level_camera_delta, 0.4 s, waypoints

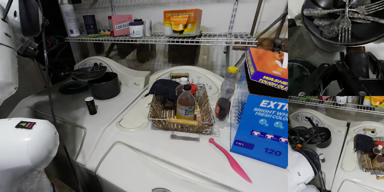R -446 304 805, 71 70 4, 5 1 -100, 39. Camera 463, -3 51 86, 100 6 0

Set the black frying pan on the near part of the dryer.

R421521417512501498461
